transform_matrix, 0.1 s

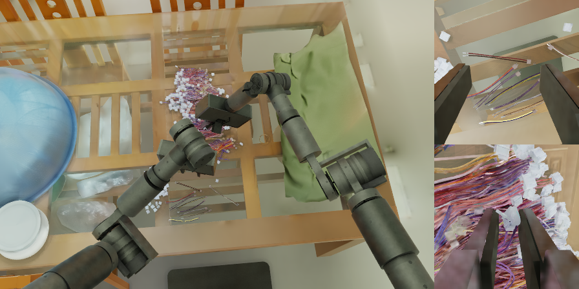R 613 11 47, 3 49 -87, 8 87 50, 11. L 442 64 107, -1 0 -100, -30 -95 0, 42. Camera 80 10 1207, 37 -2 -93, -8 -100 -1
right matrix: -0.997 0.075 0.030 0.613 0.080 0.865 0.495 0.011 0.011 0.495 -0.869 0.047; gripper: 0.011
left matrix: 0.954 -0.299 -0.007 0.442 -0.299 -0.954 0.000 0.064 -0.007 0.002 -1.000 0.107; gripper: 0.042

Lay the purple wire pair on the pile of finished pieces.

right matrix: -0.997 0.075 0.031 0.613 0.080 0.865 0.495 0.011 0.010 0.496 -0.868 0.048; gripper: 0.006
left matrix: 0.948 -0.319 -0.001 0.442 -0.319 -0.948 0.012 0.016 -0.005 -0.011 -1.000 0.093; gripper: 0.040
